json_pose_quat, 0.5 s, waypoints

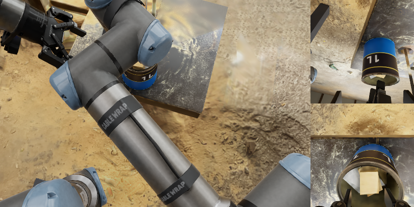R 493 145 807, 8 -18 -98, 0 98 -18, 52. L 441 274 858, 8 -74 -66, 94 27 -19, 88. Camera 167 28 1586, 25 4 -97, 28 -96 4
{"right": {"position": [0.493, 0.145, 0.807], "rotation": [0.040, -0.002, 0.995, -0.090], "gripper": 0.052}, "left": {"position": [0.441, 0.274, 0.858], "rotation": [0.268, 0.519, 0.750, -0.310], "gripper": 0.088}}

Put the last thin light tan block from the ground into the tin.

{"right": {"position": [0.491, 0.151, 0.835], "gripper": 0.088}, "left": {"rotation": [0.267, 0.519, 0.750, -0.310]}}
